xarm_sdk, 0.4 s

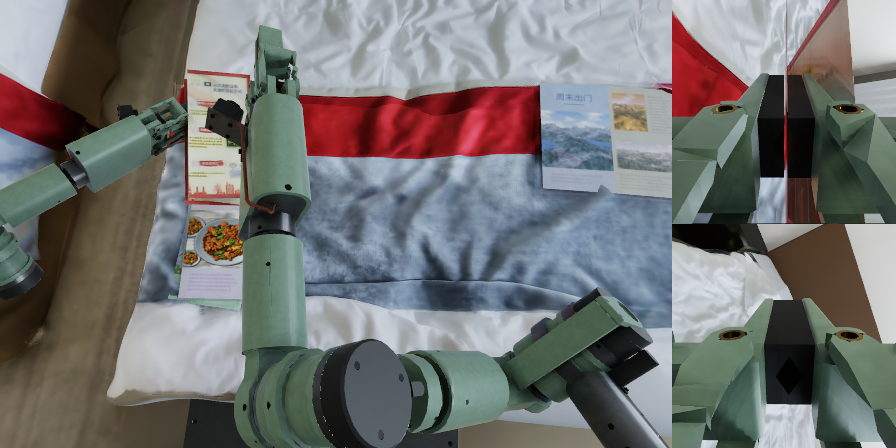R 583 36 385, 98 16 -14, 19 -39 90, 0. L 641 196 170, 72 -61 -34, 7 -43 90, 1. Camera 302 -70 734, 27 7 -96, 7 -100 -6
right.set_servo_cartesian([582.9, 36.1, 385.2, 98.9, -24.5, 95.5])
right.set_gripper_position(0)
left.set_servo_cartesian([640.7, 196.5, 170.2, 110.7, -15.5, 44.2])
left.set_gripper_position(12)

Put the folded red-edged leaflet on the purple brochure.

right.set_servo_cartesian([583.1, 35.9, 385.2, 98.9, -24.5, 95.4])
left.set_servo_cartesian([557.8, 200.1, 64.6, 108.1, -13.2, 39.0])
left.set_gripper_position(0)
